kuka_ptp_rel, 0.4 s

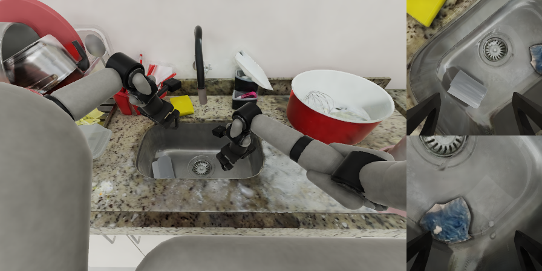R joints -29 8 -43 -78 24 78 -5, 513 -29 -66, 10 9 -99, 66 -75 0, 86. L joints -40 49 -36 -104 46 67 -16, 556 196 90, 31 -25 -92, -61 -79 1, 74. Torso joints 688. Base. Camera 65 59 532, 70 3 -72, 2 -100 -2

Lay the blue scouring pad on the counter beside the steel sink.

R: PTP_REL {A1 8.67, A2 -4.93, A3 8.72, A4 1.01, A5 0.94, A6 1.17, A7 10.72}
R: GRIP(90.0)
L: GRIP(74.4)
